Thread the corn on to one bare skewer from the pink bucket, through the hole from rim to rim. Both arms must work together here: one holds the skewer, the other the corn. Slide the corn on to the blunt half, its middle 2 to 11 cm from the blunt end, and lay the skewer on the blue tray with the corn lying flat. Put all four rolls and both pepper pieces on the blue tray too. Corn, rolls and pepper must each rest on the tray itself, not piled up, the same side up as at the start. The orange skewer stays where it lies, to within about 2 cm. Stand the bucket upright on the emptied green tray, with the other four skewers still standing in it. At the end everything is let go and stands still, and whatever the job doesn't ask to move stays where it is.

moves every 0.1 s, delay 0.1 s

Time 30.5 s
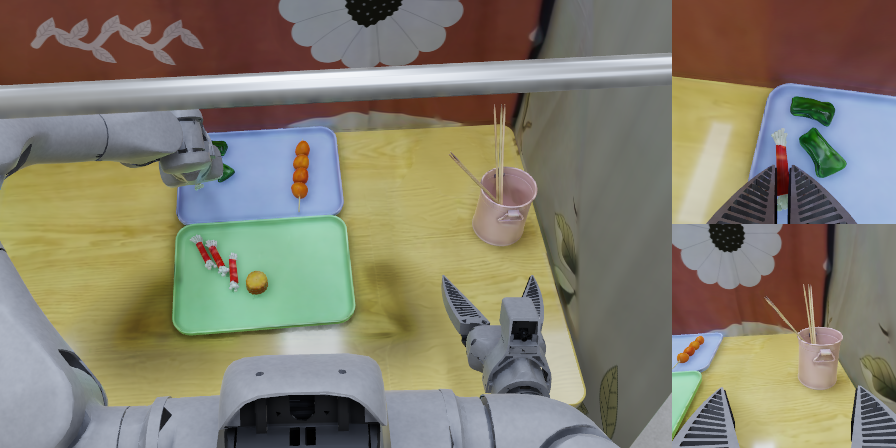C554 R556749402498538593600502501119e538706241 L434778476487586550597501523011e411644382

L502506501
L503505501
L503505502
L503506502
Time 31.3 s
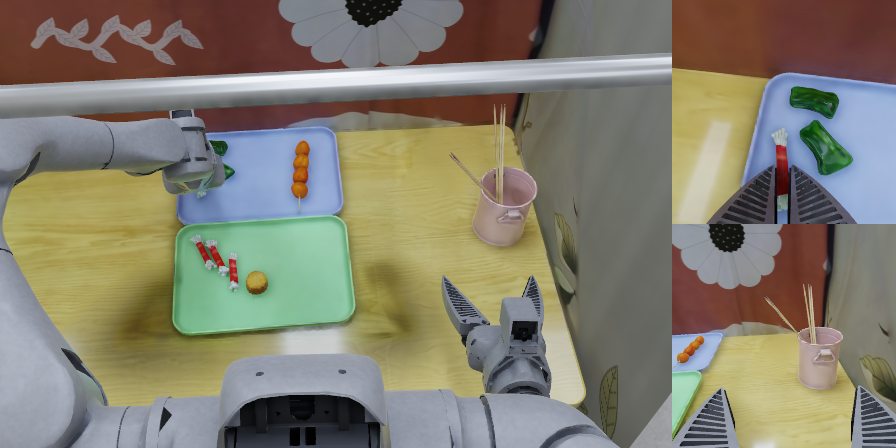C554 R556749402498538593600502501119e538706241 L435782476488586550597501523011e412648383

L499500501501500500509
L500500500
L501500500
hold
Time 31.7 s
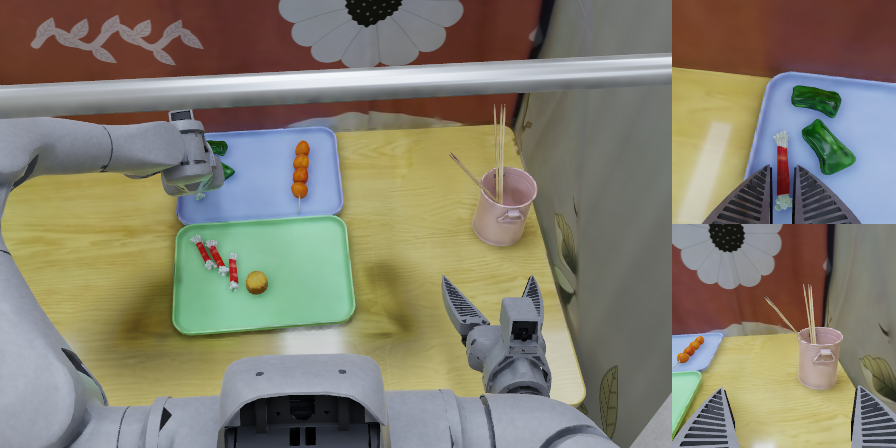C554 R556749402498538593600502501119e538706241 L435782476488586550597501522020e411649383

hold
hold
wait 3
L500492500
L499484500
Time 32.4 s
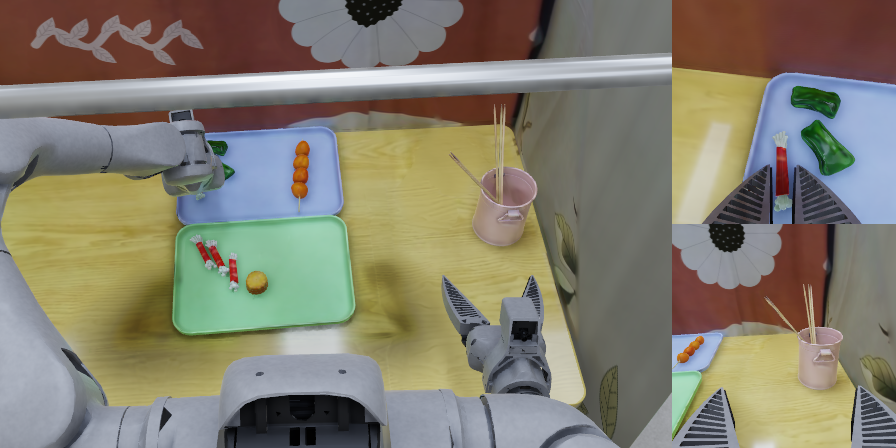C554 R556749402498538593600502501119e538706241 L435782476488585551597501523020e410647382

L505474491499501500500
L511468480498503500500
L515476473497504500500
L515487470497504501500
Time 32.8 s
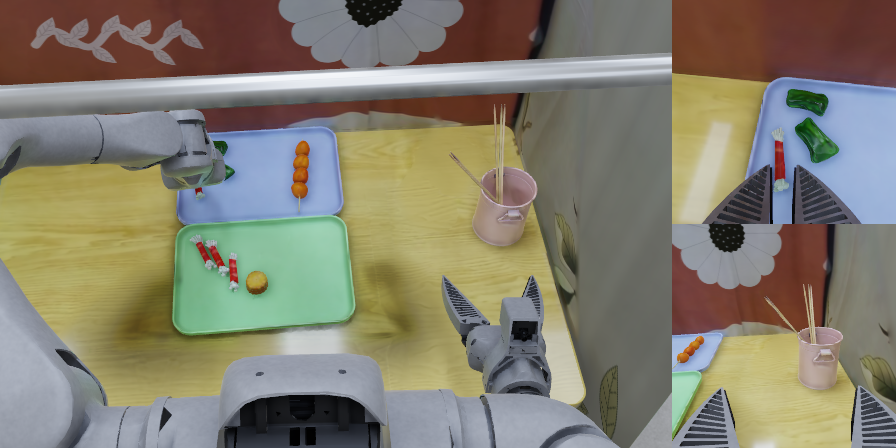C554 R556749402498538593600502501119e538706241 L439772470489586549598501520020e408641379

L516493467497504502500
L510496479498502501500
L511496479499503500500
L513496472498503501500
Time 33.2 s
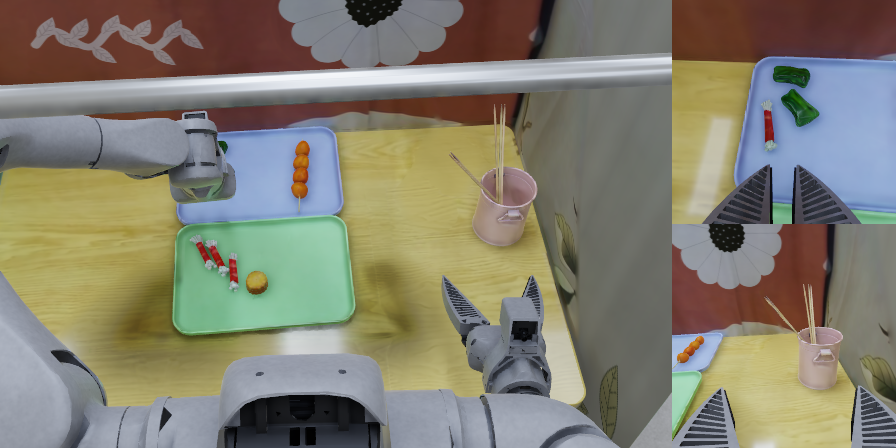C554 R556749402498538593600502501119e538706241 L444770459490588547599504515020e406637377

L515495469498504501500
L511495481499503500500
L508502484500502499500e506490498
L508507483501502498500e507492500
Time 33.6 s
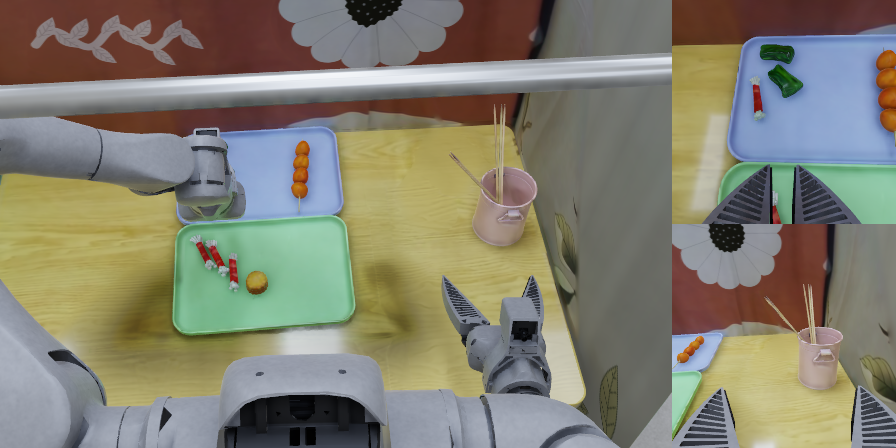C554 R556749402498538593600502501119e538706241 L448770449491589545599505511020e406634375

L512504484501502498500
L509503488
L506504490501502499500
L503505491
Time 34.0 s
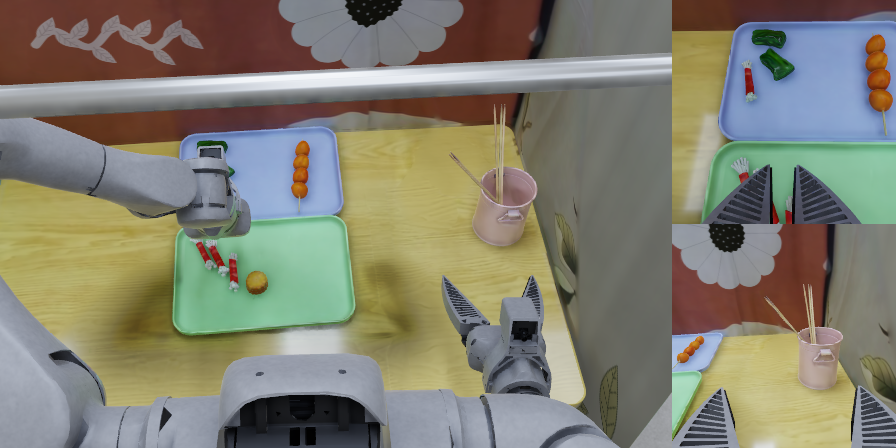C554 R556749402498538593600502501119e538706241 L452772443494588546600502508020e407633375

L503504493e507495501
L503503495e510493501
L505500497501501499500
L503502496
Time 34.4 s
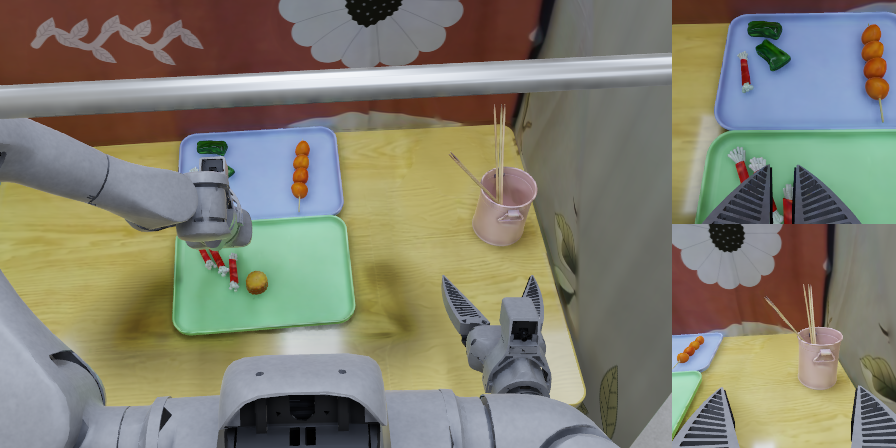C554 R556749402498538593600502501119e538706241 L453774440495588547600501507020e409632376

L503502496
L503502496500501499500
L502502497e506495500
Le507495500
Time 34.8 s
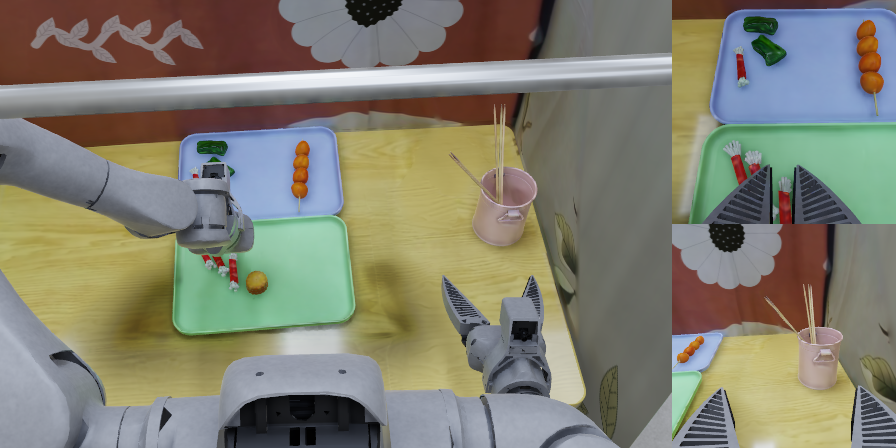C554 R556749402498538593600502501119e538706241 L454775438497588546600500507020e409632376

L501498501
hold
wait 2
L500506501
L500512502
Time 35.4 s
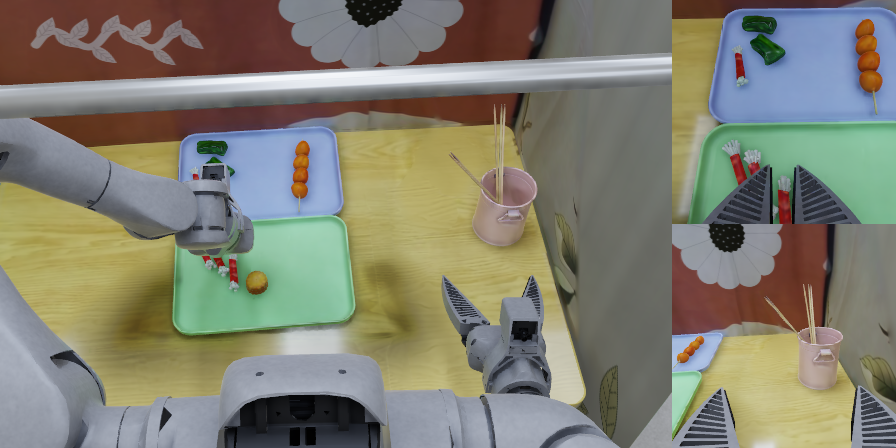C554 R556749402498538593600502501119e538706241 L454775439497588547600500506020e410632377

L500516502
L501517502
L501515500
L501513498
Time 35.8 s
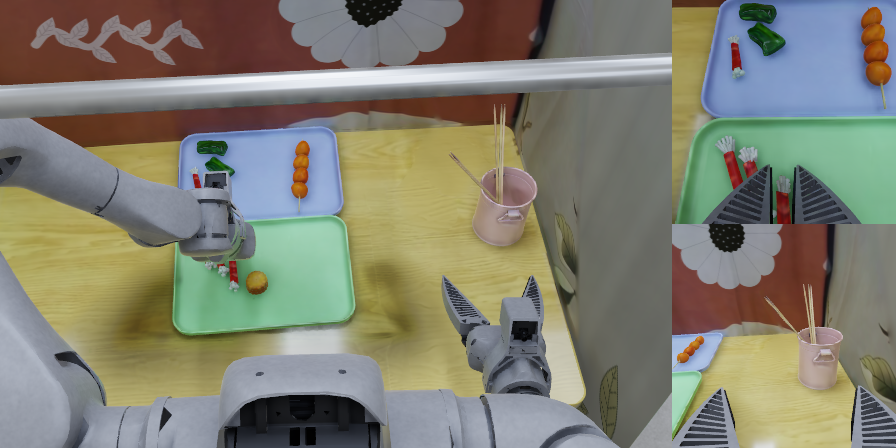C554 R556749402498538593600502501119e538706241 L454781439497588547600500507020e412636379

L501507499
L501503498
L502501497
L503501494
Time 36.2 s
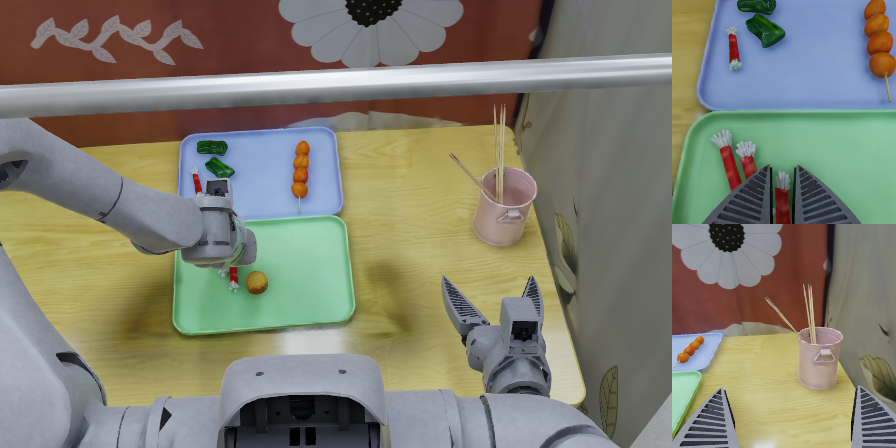C554 R556749402498538593600502501119e538706241 L455783438497588547600500507020e413638380

L501500496e507497501
L501500496e507496501
L502499496
L502500495
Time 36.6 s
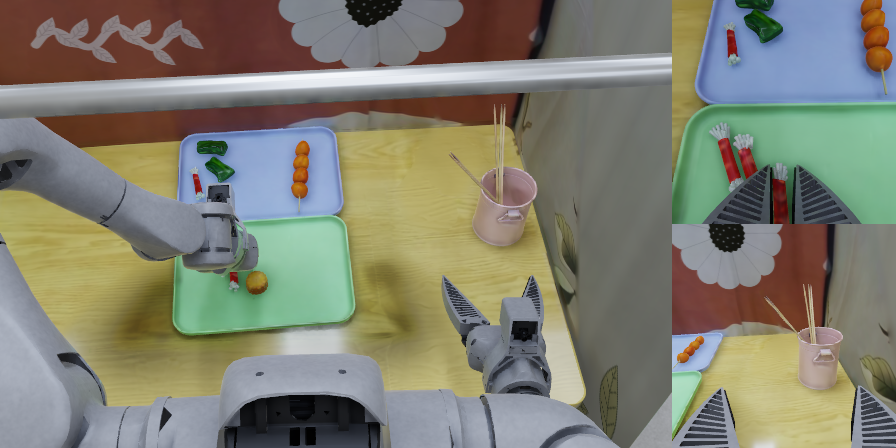C554 R556749402498538593600502501119e538706241 L456783436497588547600500506020e414637380

L501500496
hold
hold
L499500500500500500495
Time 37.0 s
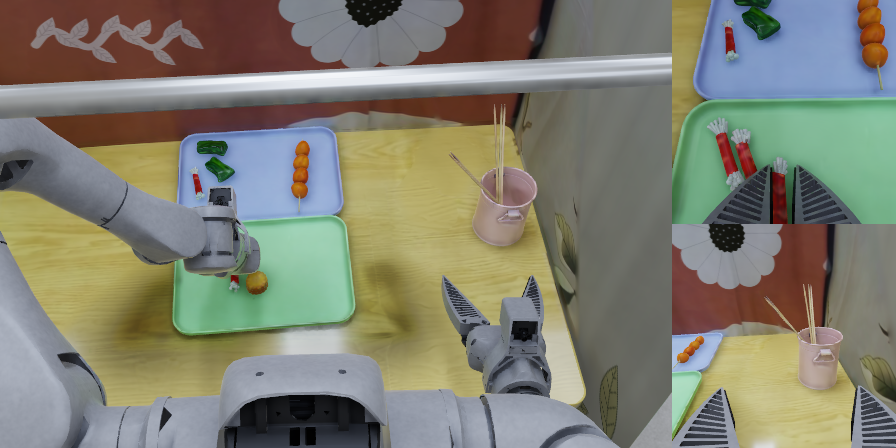C554 R556749402498538593600502501119e538706241 L456783435497588547600500506020e414637380

L499500500500500500495
L499500500500500500493
L500500500500500500494
L500500500500500500495
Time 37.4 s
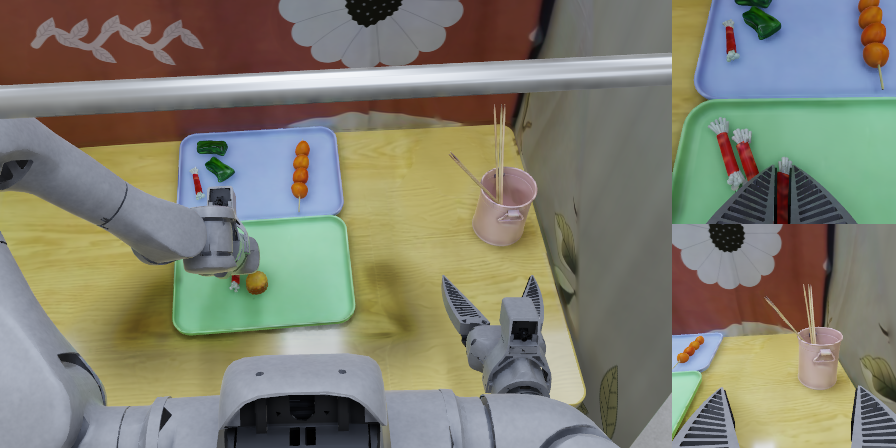C554 R556749402498538593600502501119e538706241 L456783435497588547600500506011e414637380

L500500500500500500495
L500500500500500500495
L500500500500500500506
hold
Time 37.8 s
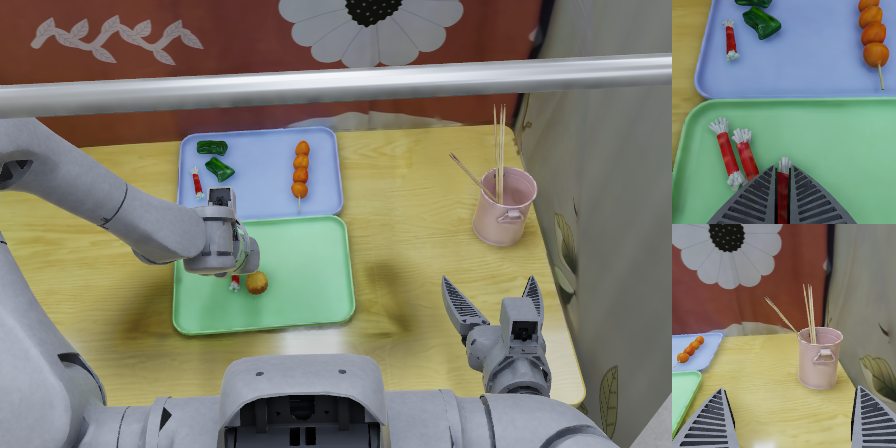C554 R556749402498538593600502501119e538706241 L456783435497588547600500506011e414637380

hold
hold
hold
L500492500
L500485500
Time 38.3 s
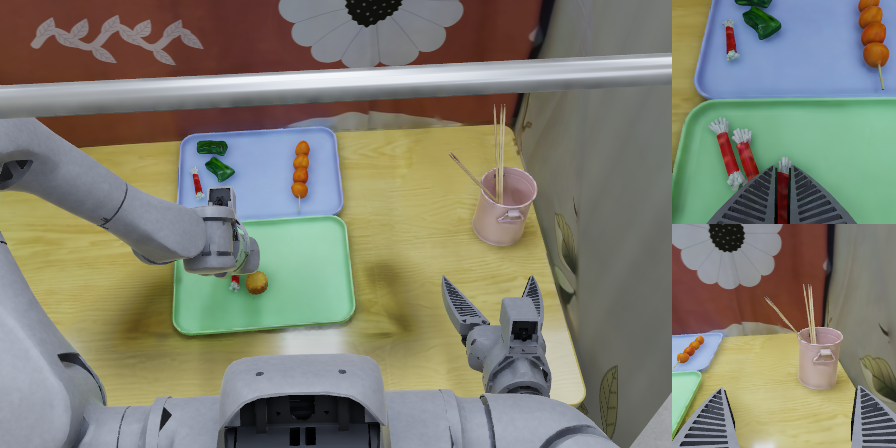C554 R556749402498538593600502501119e538706241 L456782435497588547600500506011e414636379

L501477511
L503471522501501500500
L503480532502502500500
L504493536
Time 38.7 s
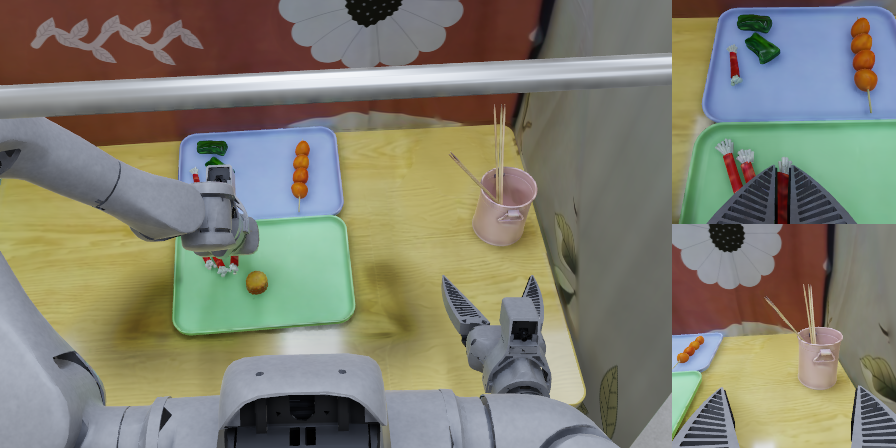C554 R556749402498538593600502501119e538706241 L456773442497588548600500505011e414631377

L504499536501502500500
L503501521e500510505
L504502521e499512505
L503503529501501500500
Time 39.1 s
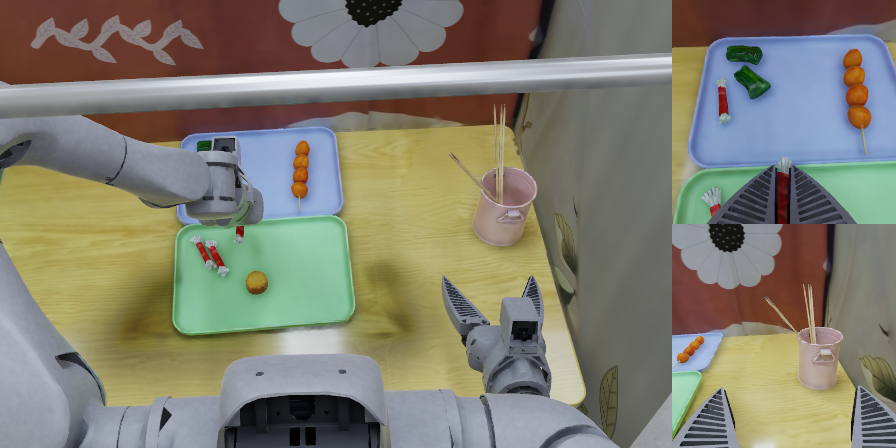C554 R556749402498538593600502501119e538706241 L458773454498587549600500504011e416633379

L503502535501502501500
L504502521
L504502521501502500500e502512505
L505504526e502515507
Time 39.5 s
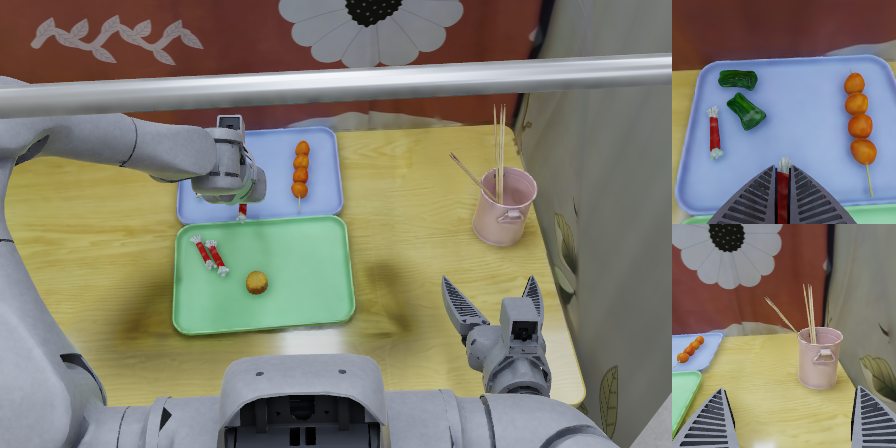C554 R556749402498538593600502501119e538706241 L460772466499586551600500501011e418637381

L502505527
L502504518500501500500
L503509509
L503514505
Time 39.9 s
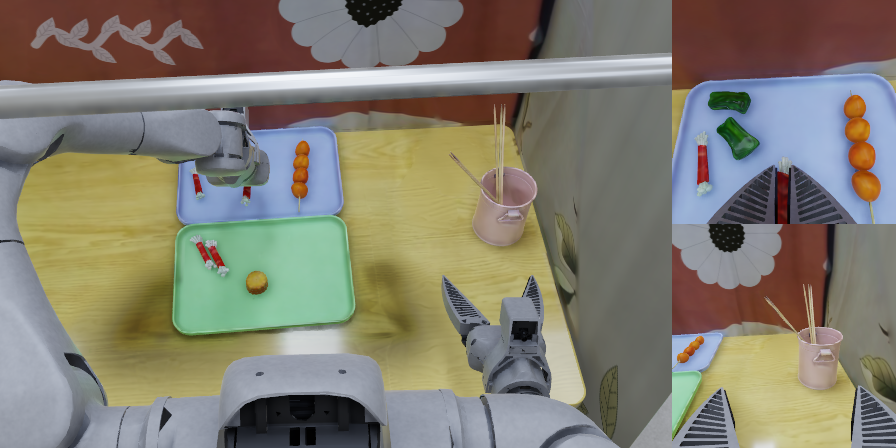C554 R556749402498538593600502501119e538706241 L460774474499586552600500502011e420641383

L503514504
L502511503
L502507501
L502506500
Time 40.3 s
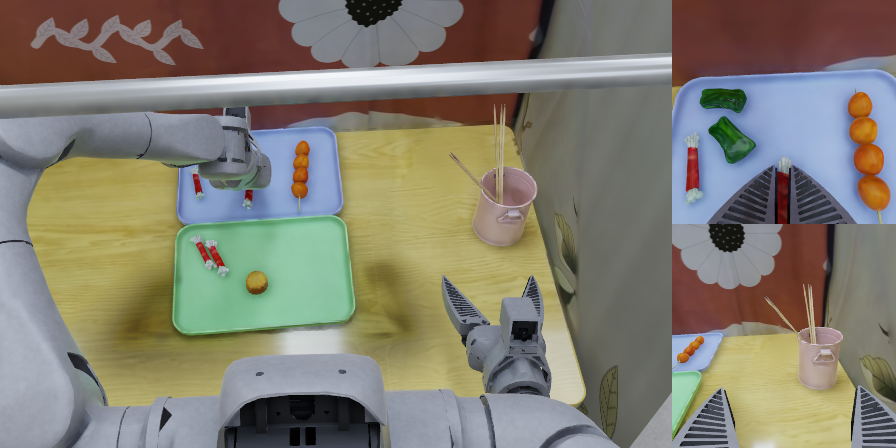C554 R556749402498538593600502501119e538706241 L460779475499586551600500501011e422645385

L502506500
L501507500e497508501
L501506501e497508501
L499507500
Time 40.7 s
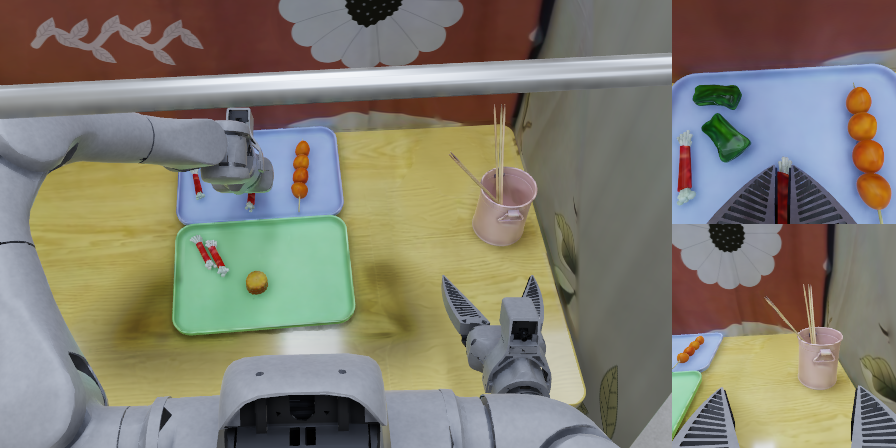C554 R556749402498538593600502501119e538706241 L461781475500586551600500501011e422646385

L499505501
L500502501500501500514
L501501501500501500509
hold
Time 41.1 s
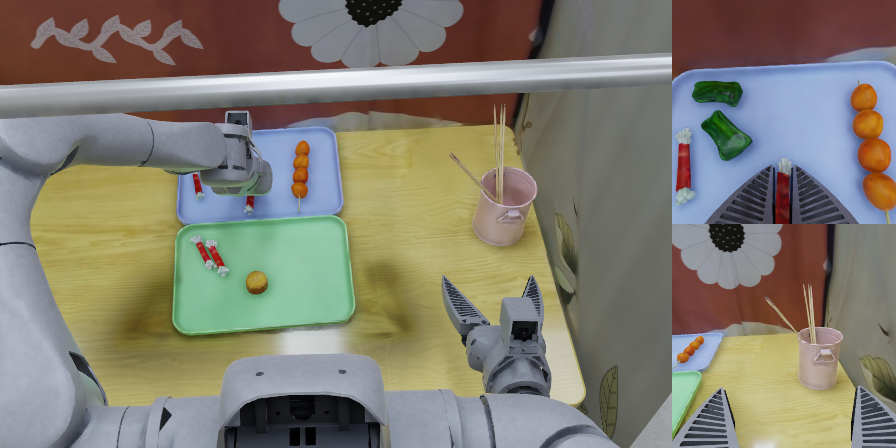C554 R556749402498538593600502501119e538706241 L460782476500586551600500501020e422648386

hold
hold
hold
hold
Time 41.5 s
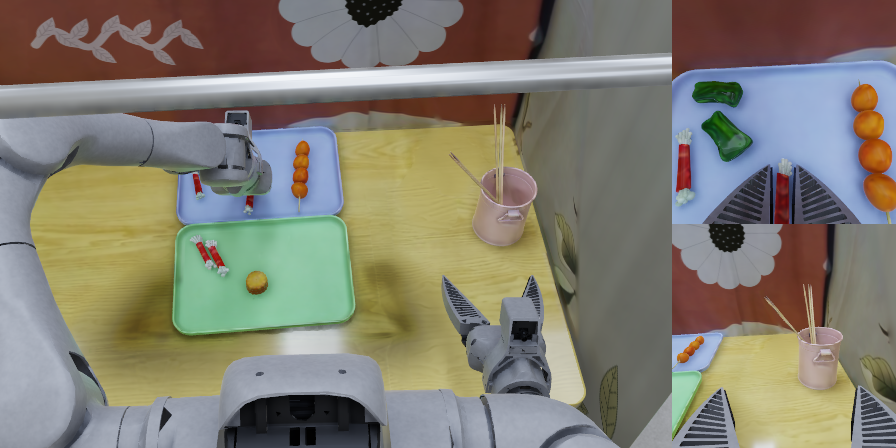C554 R556749402498538593600502501119e538706241 L460782476500586551600500501020e422647385

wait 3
L501492500
L501485500
L499476491500498500500
L496471481500496500500
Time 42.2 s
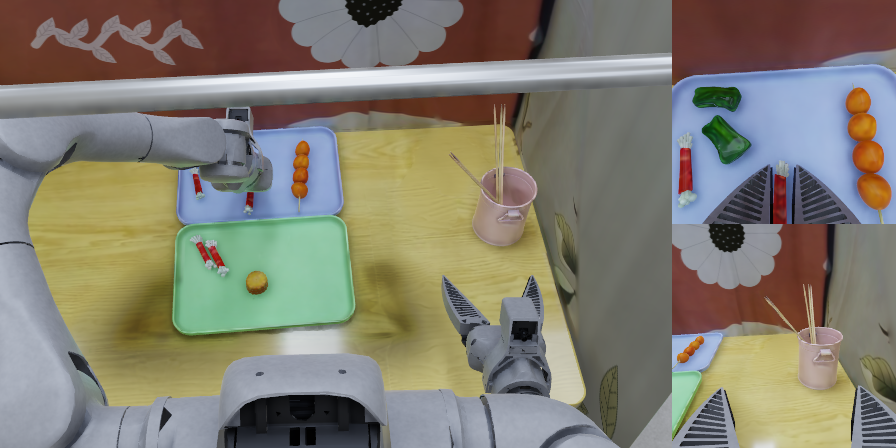C554 R556749402498538593600502501119e538706241 L460778473499586551600501500020e420644384

L496479474500493499507
L495491469500492499507
L494498466499492499505e484497494
L493500465499491499500e486498495
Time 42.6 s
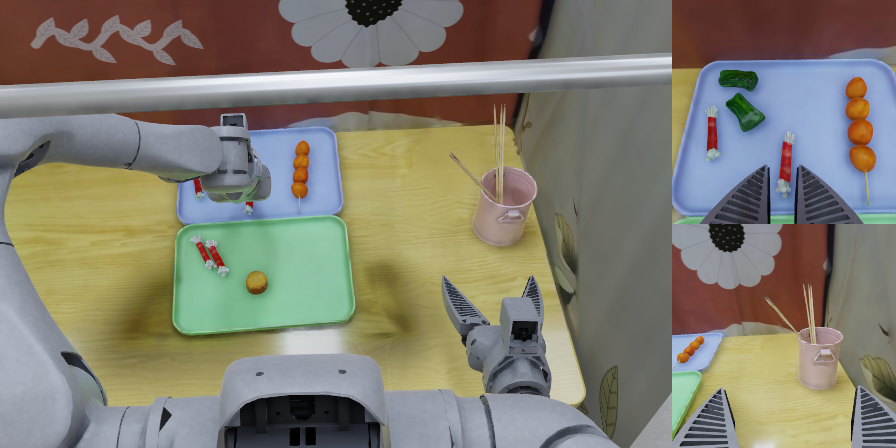C554 R556749402498538593600502501119e538706241 L458773461495587550600501509025e415639381

L494500464499491499500
L494500464499491500500
L494500479499494500500
L495501478499495499500
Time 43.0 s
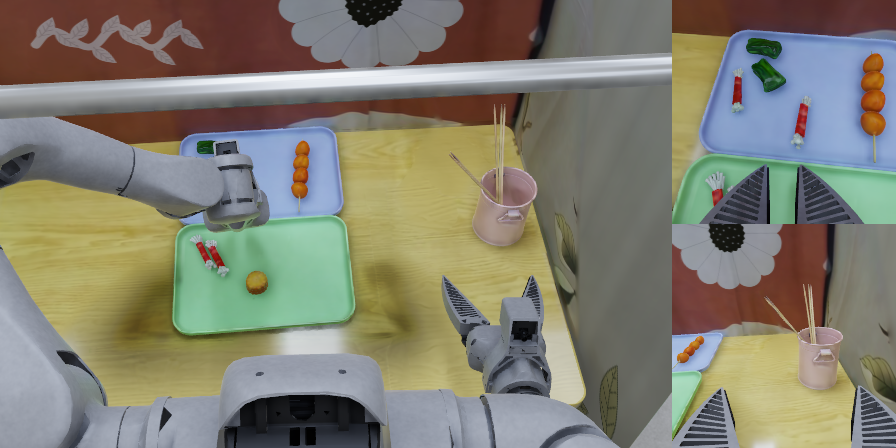C554 R556749402498538593600502501119e538706241 L457773449491587548598500519026e412638380

L492501469499493500500e503492498
L492502464499492500500e507491499
L497497481501495500500
L496499483500495500500
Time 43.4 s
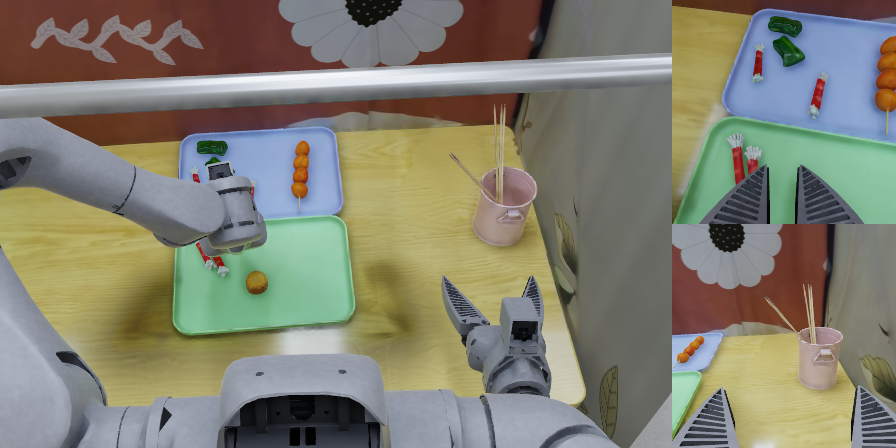C554 R556749402498538593600502501119e538706241 L455774438487587547596500527026e412637379

L495501480499495500500
L495501479499495500500
L495501482499495500500e507494500
L495501485499496500500e509493500
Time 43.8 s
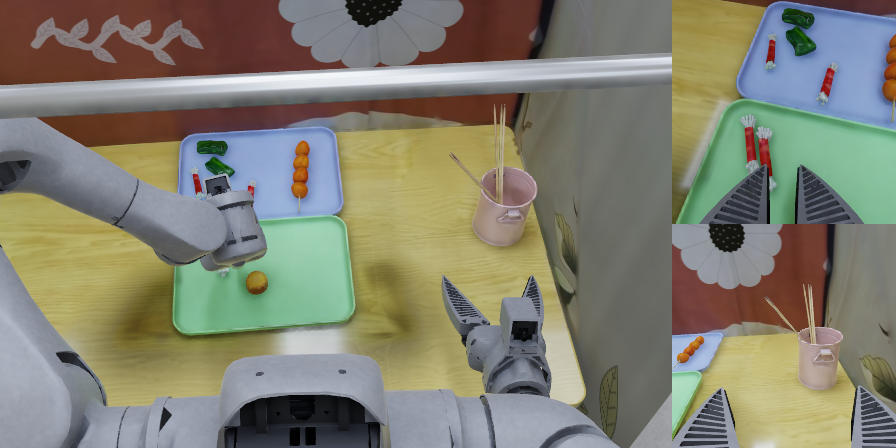C554 R556749402498538593600502501119e538706241 L454775430484588545594500533026e413637380

L498498492
L497500493500498500500
L496501492
L496501492499497500500
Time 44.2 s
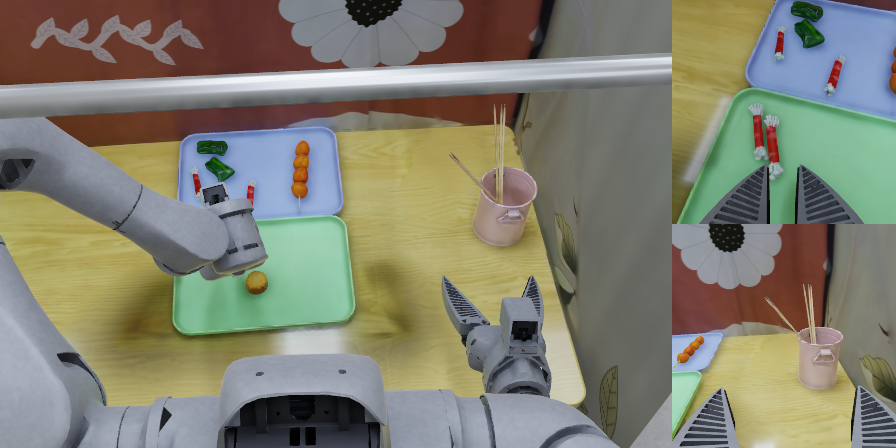C554 R556749402498538593600502501119e538706241 L454774428484588545594500534026e414635380

L496500492
L497500493
L497500493500498500500
L497500496e505498501
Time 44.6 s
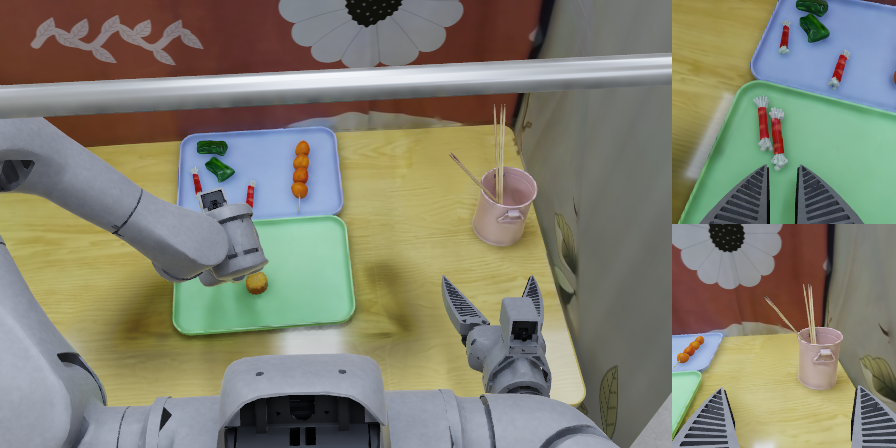C554 R556749402498538593600502501119e538706241 L453774425484588544594500535026e415635380

L497500498e505498501
L497499500
L497500499
L497500499
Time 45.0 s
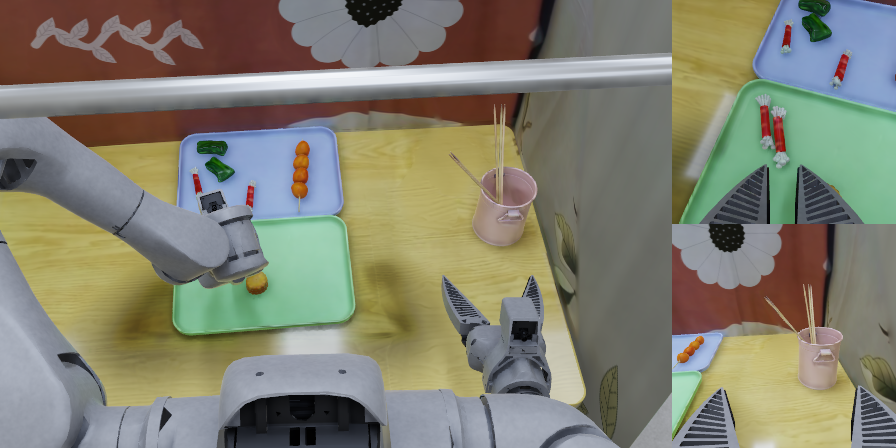C554 R556749402498538593600502501119e538706241 L453774425483588544593500536026e415635380

L497500499
L498500499
hold
hold
hold
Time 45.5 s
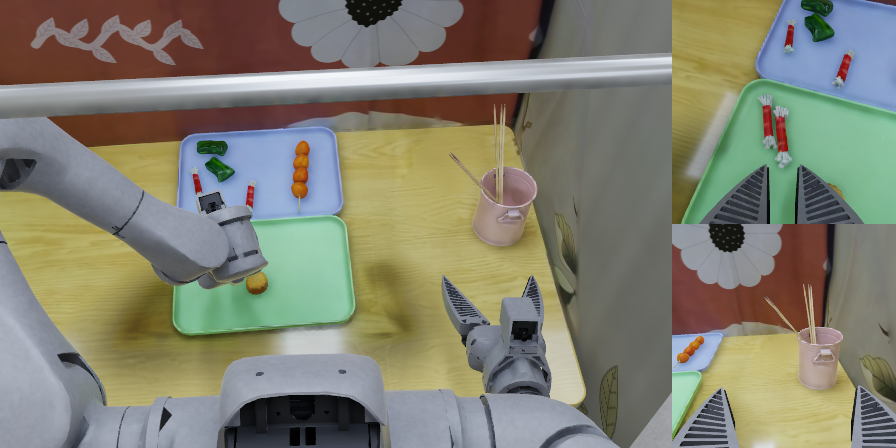C554 R556749402498538593600502501119e538706241 L453774425483588544593500536026e415635380

L498503505
L496507511
L494513515
L494516515
L497511509
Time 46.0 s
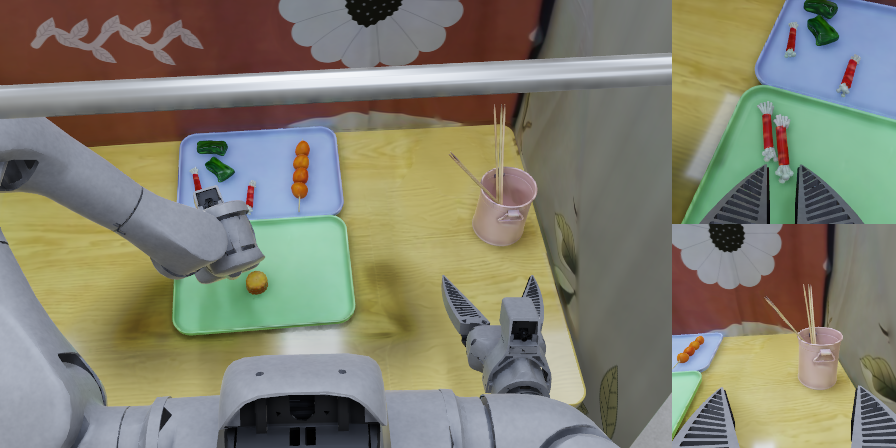C554 R556749402498538593600502501119e538706241 L450778430483588544593500537026e415637381

L500510503
L501513501
L504512502
L506508504
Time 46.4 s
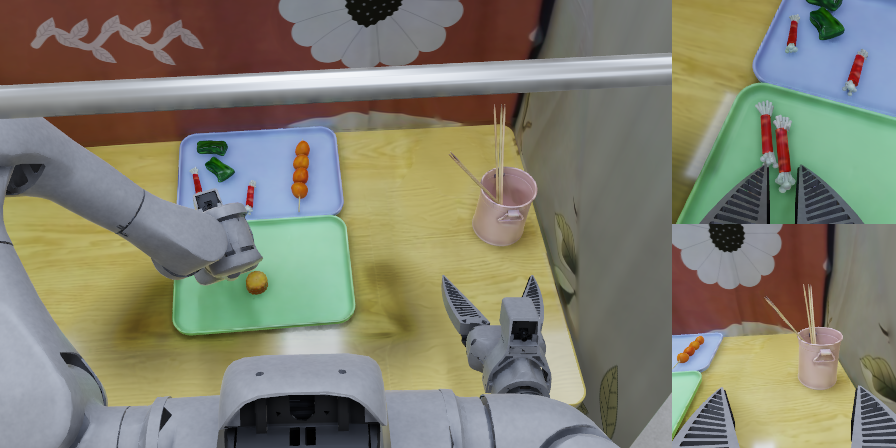C554 R556749402498538593600502501119e538706241 L450783430482589543593500537026e416640382

L509503506
L509501506
L507501504
L504501502
